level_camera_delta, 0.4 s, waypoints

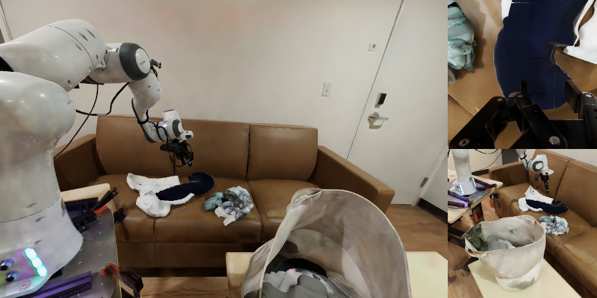R -193 502 998, 25 96 12, -85 15 51, 49. Camera 722, 3 36 93, 100 -7 0

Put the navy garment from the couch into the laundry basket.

R475505517498497494499
